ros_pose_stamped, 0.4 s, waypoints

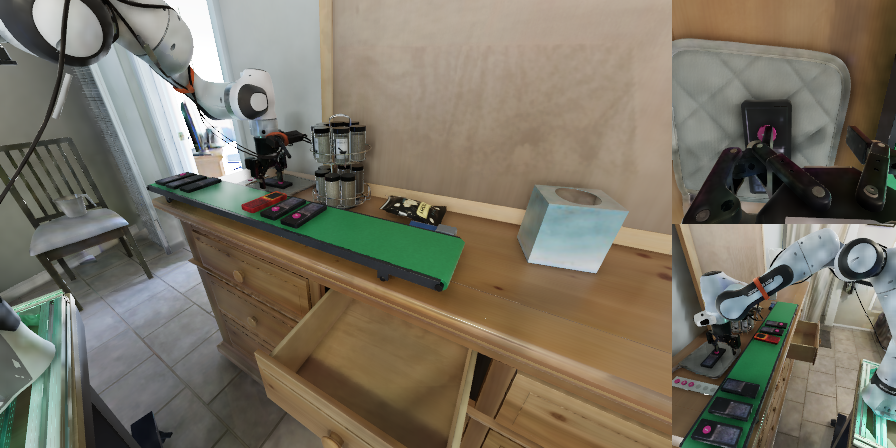R 678 194 32, 0 1 -100, -97 -24 0, 80. Camera 250 -611 335, 59 66 -47, 73 -68 -4
pose: {position: {x: 0.6782, y: 0.1945, z: 0.0319}, orientation: {x: -0.789, y: 0.615, z: 0.003, w: 0.001}}
gripper: {position: 0.0801}

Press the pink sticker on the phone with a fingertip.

pose: {position: {x: 0.6786, y: 0.1946, z: 0.0240}, orientation: {x: -0.789, y: 0.614, z: 0.003, w: 0.001}}
gripper: {position: 0.0799}
